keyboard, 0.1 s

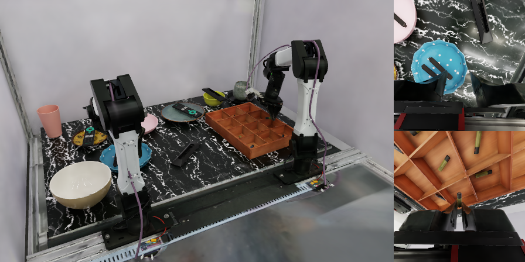R 333 626 1194, -20 98 -5, -4 4 100, 9. L -230 623 923, 49 70 52, 74 -2 -68, 62. Camera 705, 0 51 86, 100 0 0

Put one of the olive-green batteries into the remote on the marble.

R> a12 s8 k1 e3 x9
